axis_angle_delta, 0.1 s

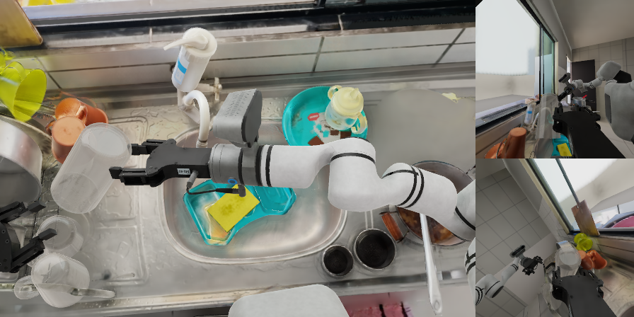R 332 205 329, 19 95 -25, 79 -30 -54, 55. L 244 322 350, 42 -91 6, -91 -42 0, 39. Camera 107 58 928, 34 -3 -94, -8 -100 0

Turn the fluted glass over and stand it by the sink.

right position: -0.1 -1.4 -0.2; rotation: 0.58 0.79 -0.20 10.2; gripper: 4.5
left position: 0.0 0.0 0.0; rotation: -0.36 -0.84 -0.40 0.2; gripper: 3.8
